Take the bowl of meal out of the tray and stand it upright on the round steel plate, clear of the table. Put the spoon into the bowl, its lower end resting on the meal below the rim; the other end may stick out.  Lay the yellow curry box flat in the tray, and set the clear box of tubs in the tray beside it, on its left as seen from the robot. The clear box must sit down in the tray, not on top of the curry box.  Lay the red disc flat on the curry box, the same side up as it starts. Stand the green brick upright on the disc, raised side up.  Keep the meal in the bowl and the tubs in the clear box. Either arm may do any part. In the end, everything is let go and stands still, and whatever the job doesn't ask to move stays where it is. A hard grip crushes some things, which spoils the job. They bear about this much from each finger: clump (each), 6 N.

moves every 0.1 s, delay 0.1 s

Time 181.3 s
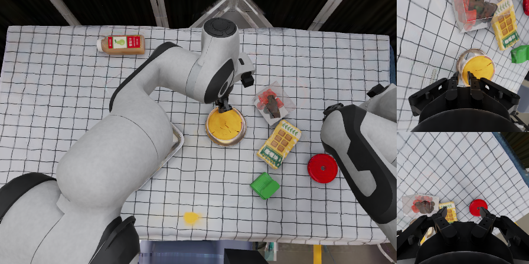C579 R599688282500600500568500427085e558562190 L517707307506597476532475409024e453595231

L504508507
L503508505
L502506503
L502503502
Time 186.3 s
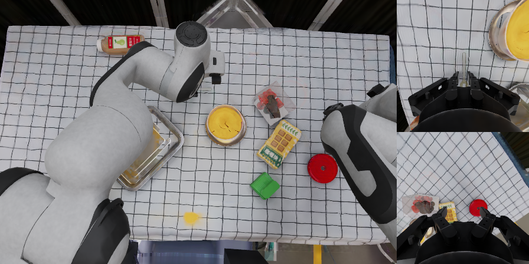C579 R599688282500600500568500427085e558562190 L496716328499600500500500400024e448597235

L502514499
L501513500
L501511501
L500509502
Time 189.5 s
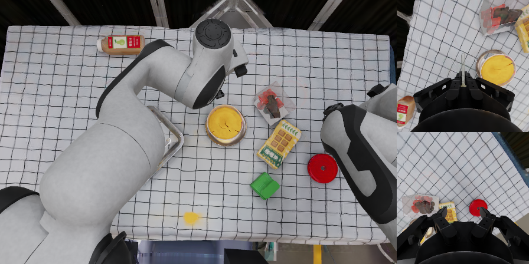C579 R599688282500600500568500427085e558562190 L512700320503600503541502409008e452588226

L524490464501471495492
L523489464501471495492
L522489465501471496492
L521489465501471496492
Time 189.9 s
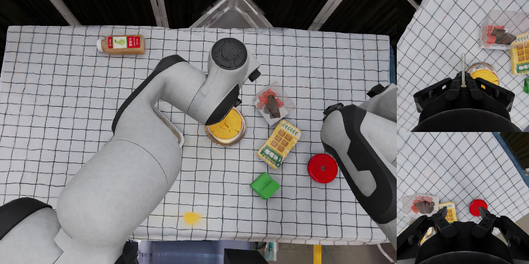C579 R599688282500600500568500427085e558562190 L522700312506600508568502427008e457586221

L518492468501473496492
L515495471501474496492
L508500476500482497492
L502505481499489497492
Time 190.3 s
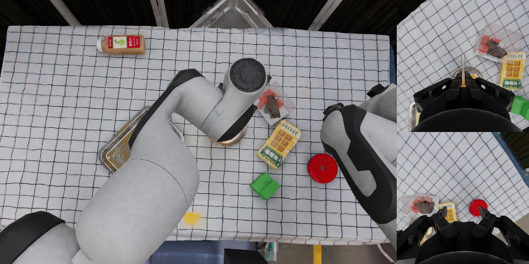C579 R599688282500600500568500427085e558562190 L529700307505599512583502444008e460585216

L497503486499494498492
L495500490499497498492
L495498492499498498492
L497496492
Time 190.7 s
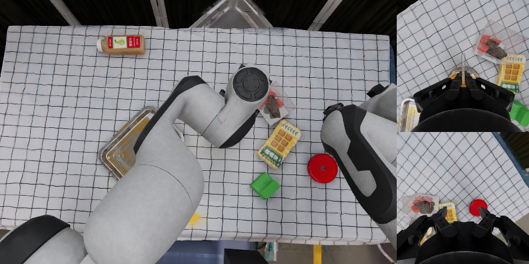C579 R599688282500600500568500427085e558562190 L529702305505599513586502449008e462585215

L497496491
L498496491
L497495491
L497494492
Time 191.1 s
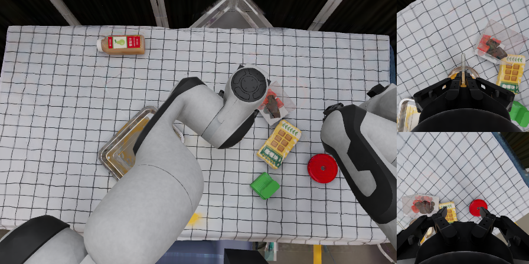C579 R599688282500600500568500427085e558562190 L529703304506599512586501450008e461584215

L497494494
L498495497
L499498499
hold
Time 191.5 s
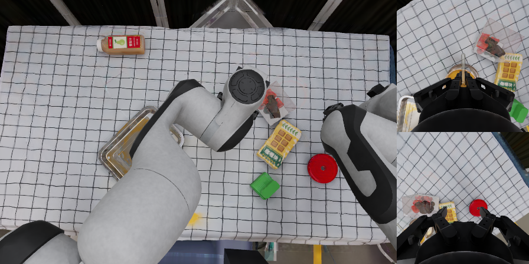C579 R599688282500600500568500427085e558562190 L529701302507599512587500450008e461582214

L500502501
L501502501
L501502501
L501502502
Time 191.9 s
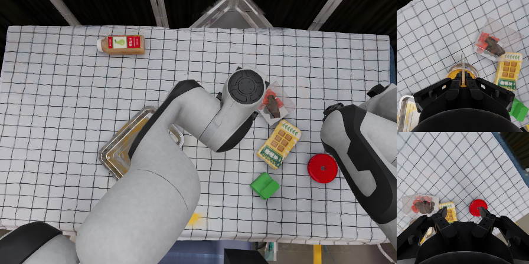C579 R599688282500600500568500427085e558562190 L528701302507599511586500450008e461582214

L501502502
L501502502
L501502502
L501502502
L501502502
L501502502
L501501502
L501501502
L502501502
L502500502
L502500501
L502499501
L502499501
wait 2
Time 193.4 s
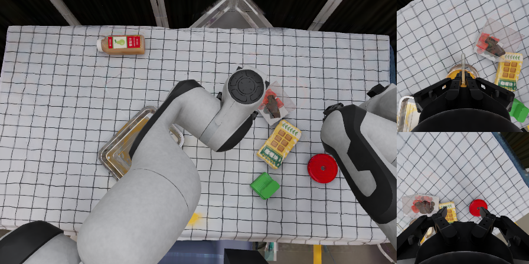C579 R599688282500600500568500427085e558562190 L529701303507599512586500449008e461583214

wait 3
L498503500
L497506501
L497509501
L497510502
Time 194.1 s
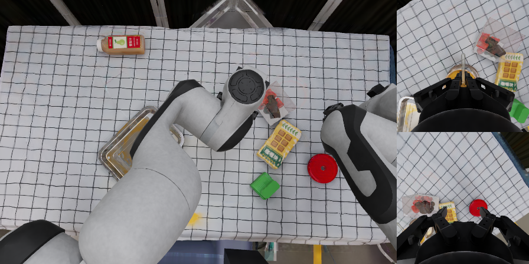C579 R599688282500600500568500427085e558562190 L529702303507599511586500449008e461583214

L497509502
L498508503
L498505503
L499503503
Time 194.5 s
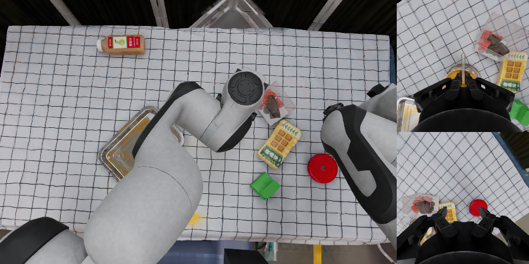C579 R599688282500600500568500427085e558562190 L528705302506599511586500450008e462584215

L499501503500500500514
L499500503500500499512
L499499503500500499512
L498499503
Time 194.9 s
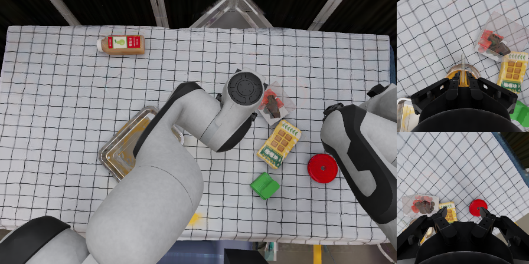C579 R599688282500600500568500427085e558562190 L528705302506599511586500450020e462584215

L498500502
hold
hold
L502500499
